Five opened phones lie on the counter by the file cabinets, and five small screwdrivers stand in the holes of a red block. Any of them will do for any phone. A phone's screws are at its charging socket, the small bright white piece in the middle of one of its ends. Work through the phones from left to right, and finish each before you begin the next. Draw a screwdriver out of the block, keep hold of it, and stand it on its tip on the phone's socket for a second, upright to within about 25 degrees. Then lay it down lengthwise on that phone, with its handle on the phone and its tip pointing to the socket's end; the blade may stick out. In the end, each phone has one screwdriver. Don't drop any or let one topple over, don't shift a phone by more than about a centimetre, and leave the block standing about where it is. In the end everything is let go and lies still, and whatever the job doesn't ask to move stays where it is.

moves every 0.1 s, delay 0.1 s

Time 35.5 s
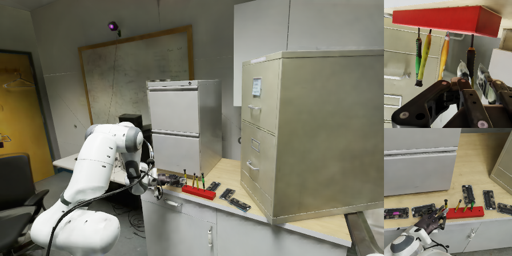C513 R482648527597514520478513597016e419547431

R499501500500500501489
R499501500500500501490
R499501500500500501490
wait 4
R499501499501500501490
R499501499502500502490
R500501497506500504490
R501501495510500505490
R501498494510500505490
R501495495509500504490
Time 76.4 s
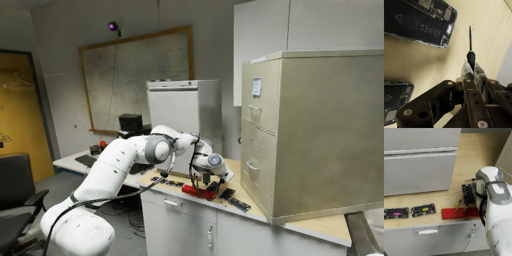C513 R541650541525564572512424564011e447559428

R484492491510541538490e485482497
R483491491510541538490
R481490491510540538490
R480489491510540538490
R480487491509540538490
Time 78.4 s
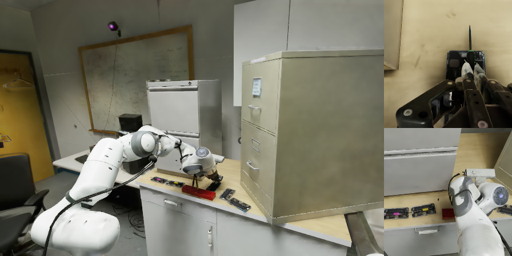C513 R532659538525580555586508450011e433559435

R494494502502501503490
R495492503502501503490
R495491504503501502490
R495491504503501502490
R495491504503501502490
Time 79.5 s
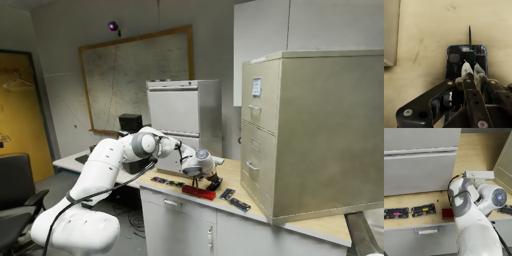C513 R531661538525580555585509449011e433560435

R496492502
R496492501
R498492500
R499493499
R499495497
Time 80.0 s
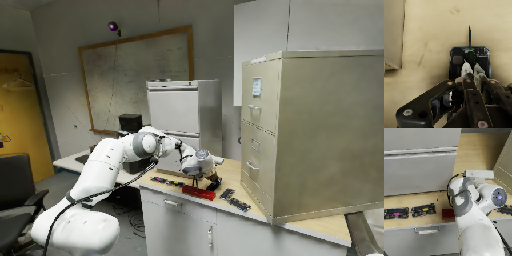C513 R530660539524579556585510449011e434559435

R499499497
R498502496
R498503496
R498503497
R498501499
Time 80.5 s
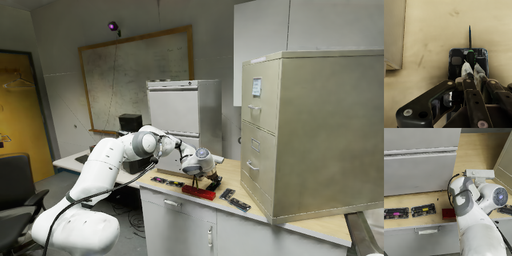C513 R531659539524579556586510449011e434558434

hold
hold
hold
hold
hold
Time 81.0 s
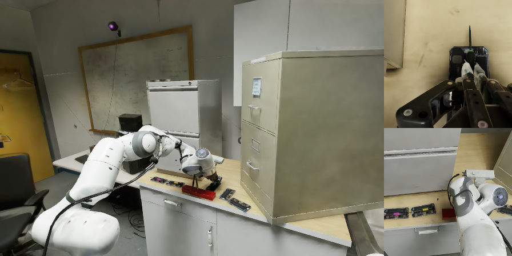C513 R530659539524579556585511449011e434558434

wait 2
R500501500500500500523
R500500500500500500523
R500500500500500500523
R500500500500500500514
hold
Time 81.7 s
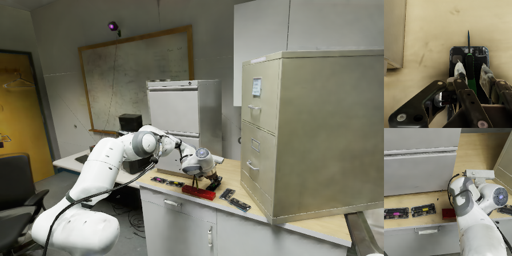C513 R530659539524579556585511449031e434558434

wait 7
R500498499
R500496499
R499488497
R499480495
R497472492500499499500
R496467490500497499500
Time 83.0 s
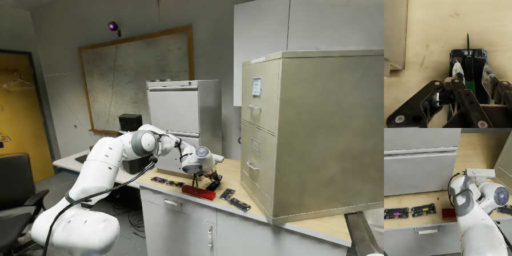C513 R530656539524579557586511449034e433556433

R494471487500491496500
R494476484500486494500
R493483480501478490500
R493487479504472487500
R493487478507469484500
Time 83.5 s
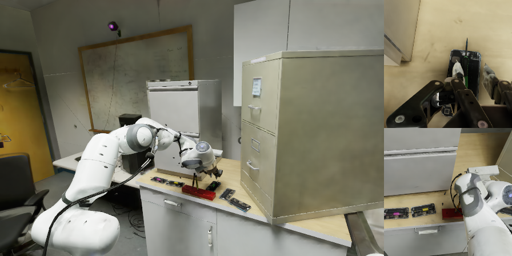C513 R528646534520577560594503465034e433548427

R494485478509467482500
R494482478509467479500
R494481478510468477500
R494481479510469473500
R493483479510470471500
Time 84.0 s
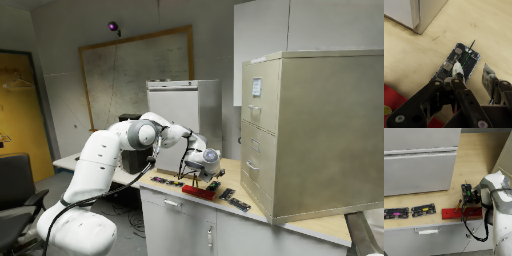C513 R526643527511568572598483502034e438542418

R494485478509471467500
R494487478508471465500
R495489478508471462500
R495491478508470460500
R495493478509470458500
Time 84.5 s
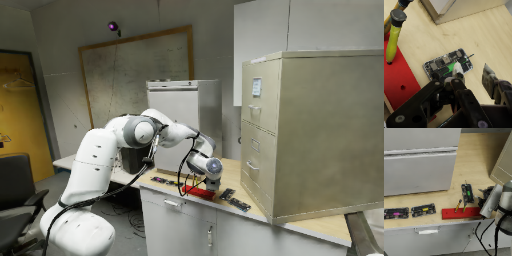C513 R522638520505557582576444534034e440536411

R496495478510469456500e510493481
R497498478511469455500e512496484
R498499479512469454500
R498501480515469452500
R497503482517469451500
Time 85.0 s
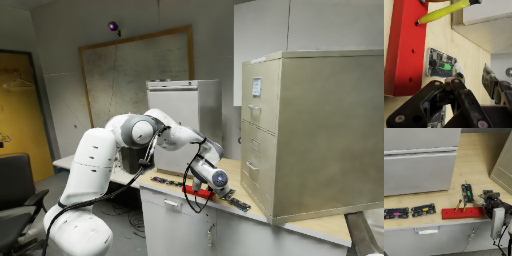C513 R516638512495546589517413546034e442534405

R498506483520470450500
R499510483521470450500
R501515483523471449500
R502520484524472448500
R502523484526473446500
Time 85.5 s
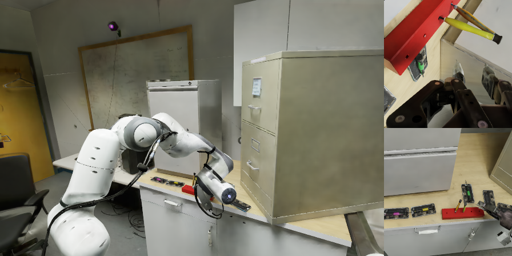C513 R509638506479528594449415514034e448536403

R503523485527474445500
R506523487528477444500
R507522488529479443500
R507522494526483448500
R506522500523486453500
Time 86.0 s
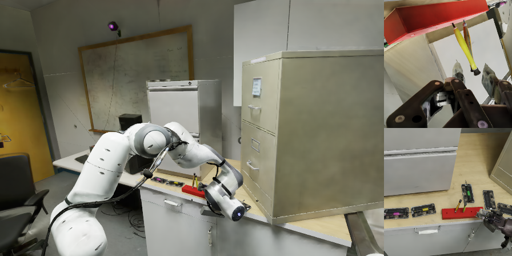C513 R503642499463513592411467469034e455543404

R505521508516491465500
R505519514511494474500e512517507
R507517514506497483500e510514506
R509515512503498489500
R514515508501500492500
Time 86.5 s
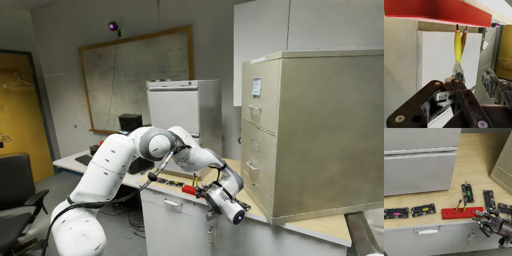C513 R499645501457509590410504456034e458546406

R518515504499501493500
R519516503499501494500
R519516503499501494500
R519516503499501495500
R516514502499501496500
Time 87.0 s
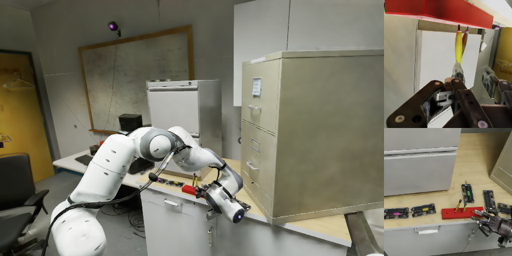C513 R500646502457511590411508456034e459547407

R511510502
R506505502
R502501502
R499498501
R498497500
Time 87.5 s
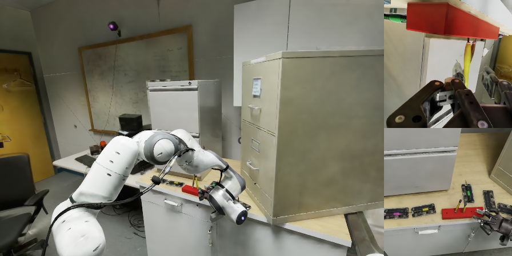C513 R504649503458512590411510456034e461550407

R498498499
R498498498
R499498498
R499498498
R499498498
R499498498
R499498498
R499498498
R499498499
R498498499
R498498499
R498499499
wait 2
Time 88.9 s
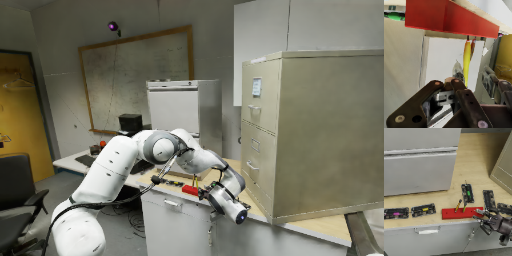C513 R503649503458512590411510456034e460549407

hold
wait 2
R499501505
R497501509498500499500
R492502518497501498500
R488502527495501498500
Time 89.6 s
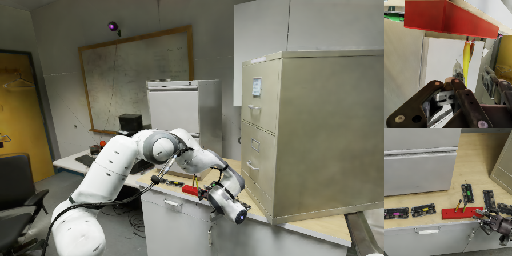C513 R503649503458513590411510457034e460549407

R485501531495501498500
R485500532496501498500
R491499525498502499500
R497499517
R502498510500503500500
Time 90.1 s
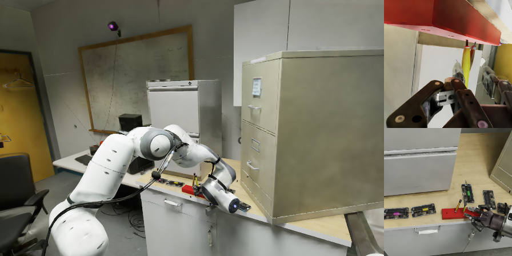C513 R497650512457521588412510454034e456547410

R505499506501503501500
R505498506501503501500
R504498506502503501500
R504498506502503501500
R502498505
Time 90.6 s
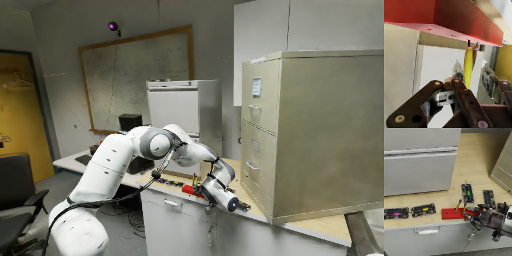C513 R498650513459521589411510456034e455547410

R500500504
R499501503
R499502502
hold
hold
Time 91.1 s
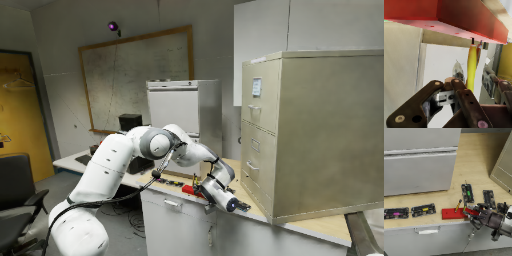C513 R498649514460520589410510457034e455547411

hold
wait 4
R501501500500499500466
R501501500500499499466
R501501500500499499469
R501500500500499500479
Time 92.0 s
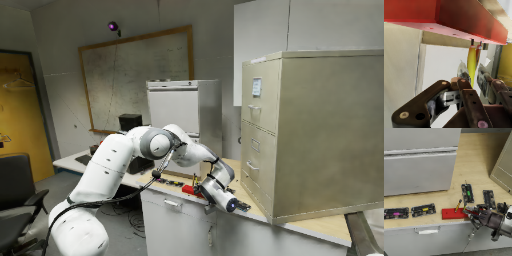C513 R498650514460520589410510457012e455547411

R501500500500499500488
R501500500500499500488
R501500500500499500488
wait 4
R501500500500499501490
R501500500500500502490
R503500500499500506490
R504500500498500509490
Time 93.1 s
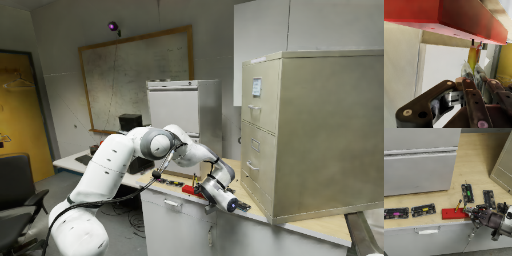C513 R498650514459520589410510457012e455547411

R504497499498500509490
R502494498498500507490
R501485497498500505490
R499477496499500503490
R499470496
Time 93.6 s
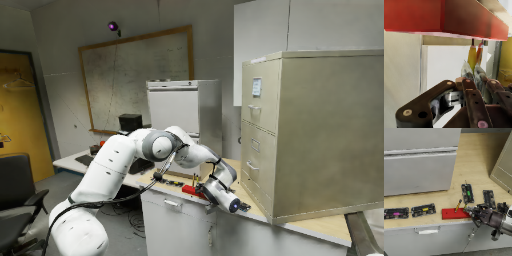C513 R499649514457518588410502456012e456548411

R499464496
R500465495
R501468494499502501490
R512473490497504501490
R521479486495505500490
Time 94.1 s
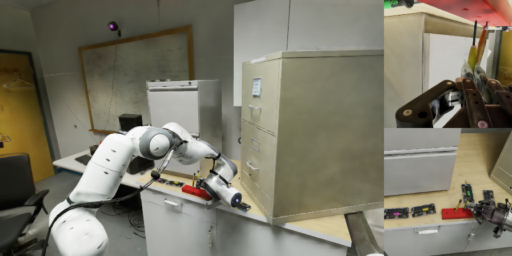C513 R501641514457518589410502456012e455546409

R538484480492508499490
R551487477490511498490
R562490475488512497490
R566492474488513497490
R559499478489512498490
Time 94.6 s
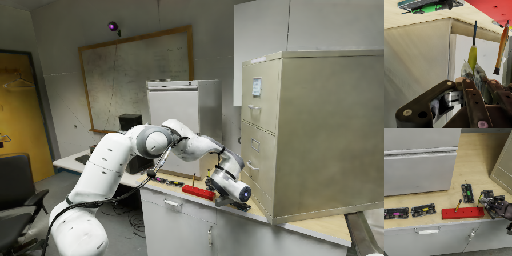C513 R518638508467527590406502465012e455544407

R551506482490510498490
R534517488492507499490
R521525493494505500490
R510527498496503501490
R504526499497502501490
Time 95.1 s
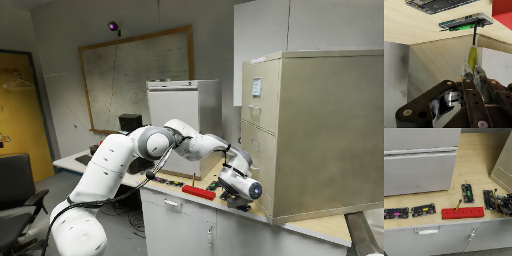C513 R534642502477537590403502475012e458546406

R503517500
R503509501
R503502501
R503499500
R502498500
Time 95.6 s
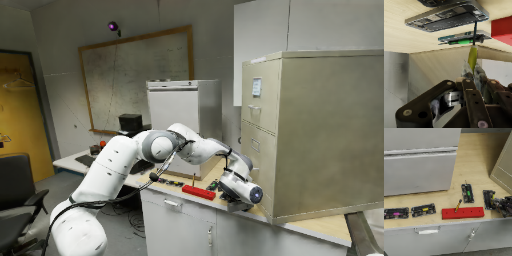C513 R535647502476538589403500474012e460549408

R502498499
R501498500
R500497500
R499496500
R498496501
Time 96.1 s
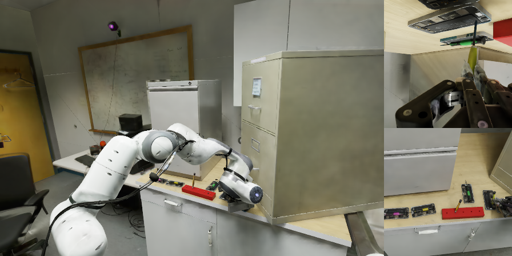C513 R536648502478539589403501475012e460550408

R498496501
R497497500
R497497499
R498498498
R498498498
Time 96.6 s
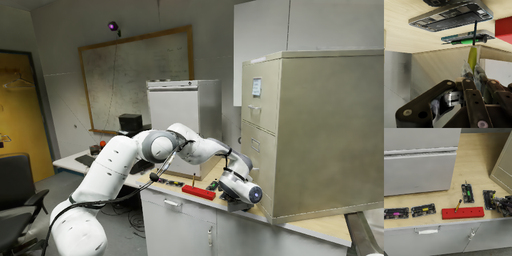C513 R536647502478538590403501476012e460549408

R498499498
R498500499
hold
hold
hold
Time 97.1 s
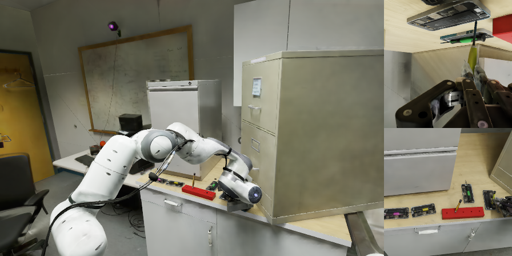C513 R535647502478538590403501476012e459548408

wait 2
R501502500
R501504500
R501506500500500501490
R500509499
R500510499499500501490
R501511499
R501510500
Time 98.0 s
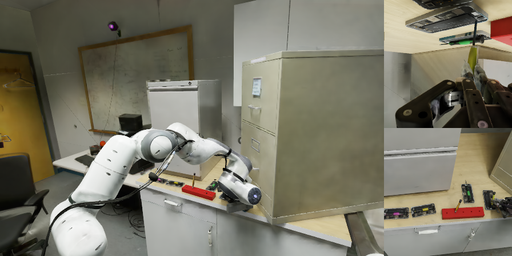C513 R534648501478538590403500477012e459548408

R502509501
R502508501
R502507501
R503507501
R503507501
R503506501
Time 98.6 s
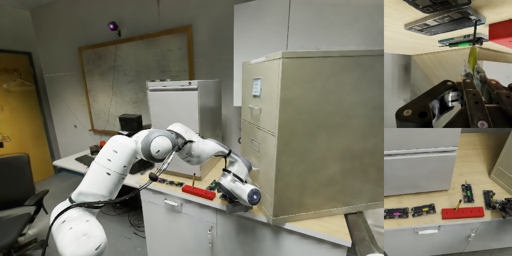C513 R534649501478539590403500477012e459549408

R503504502
R503502502
R503502502
R503502502
R502502501
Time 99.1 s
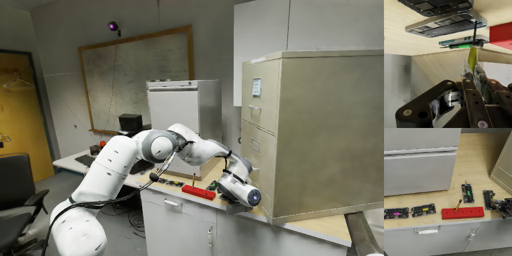C513 R534649501479539590403500477012e460549408

R501502500
R500502500
R499502499
R499502499
R498502499
R498502499
R498502499
R498502499
R498502499
R498502499
R498502499
R498502499
R498502499
R498502499
R498502499
R498502499
R498502499
R498502499
R499502499
R498502499
R498502499
R499499499
R499497499
R500488501501500500490
R501480502502500499490
R502477503
R502474503
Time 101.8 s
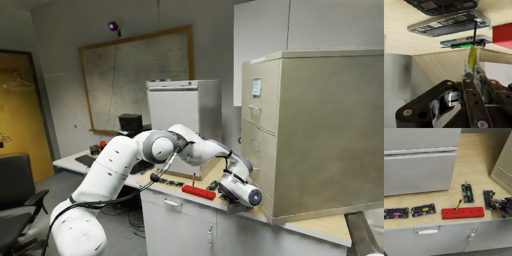C513 R535649502478538590403501476012e460550408

R502475503
R500478502500501499490
R500481502494504501490
R500484502488508502490
R500487504476514504490
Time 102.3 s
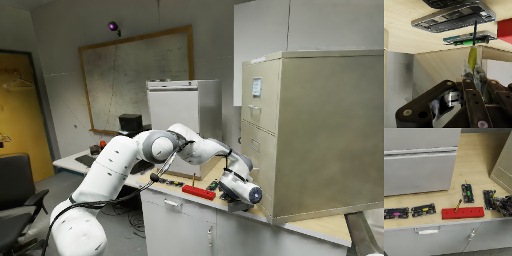C513 R537648503480539590402500478012e459549409

R498488506468518505490
R497488507462521505490
R497488506460523505490
R501491503460524505490
R506494500461525505490
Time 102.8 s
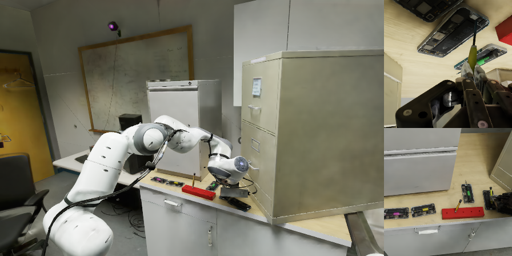C513 R536649506493577564401486506012e448546416

R511498498461525505490
R516502497461525504490
R516505498463523504490
R517506499464522503490e516557532
R516505499468519502490
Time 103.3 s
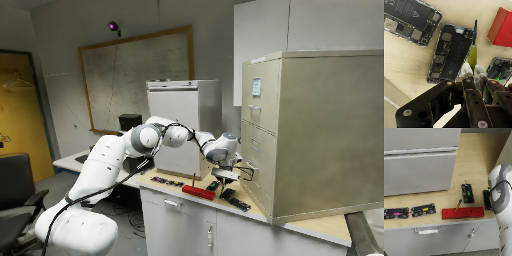C513 R536651504497596527408487537012e443553425

R516502500471517501490
R516499500478513500490
R516495500483510498490
R515494501489506497490
R512493502493503497490e519530498
